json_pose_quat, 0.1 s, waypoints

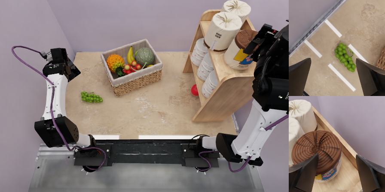R 246 -404 561, 84 -53 -11, -53 -85 -1, 70. L 333 431 246, 48 50 -72, 72 -69 0, 84. Camera -159 8 945, 48 0 -88, 0 -100 0
{"right": {"position": [0.246, -0.404, 0.561], "rotation": [0.179, 0.715, -0.210, 0.643], "gripper": 0.070}, "left": {"position": [0.333, 0.431, 0.246], "rotation": [0.147, -0.853, -0.364, -0.342], "gripper": 0.084}}

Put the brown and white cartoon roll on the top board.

{"right": {"position": [0.235, -0.395, 0.582], "rotation": [0.178, 0.720, -0.194, 0.642]}, "left": {"rotation": [0.149, -0.853, -0.366, -0.342]}}
